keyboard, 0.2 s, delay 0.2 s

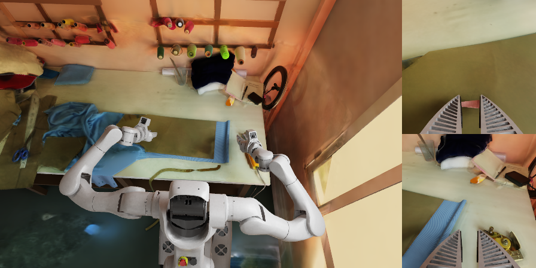R 242 1115 665, -16 63 76, 98 0 21, 27. L -299 1159 716, 14 82 55, 95 5 -32, 31. Camera 1220, 0 85 52, 100 0 0

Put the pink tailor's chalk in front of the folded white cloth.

R> d1 r1 w2 z5 L> d1 r3 w2 x6
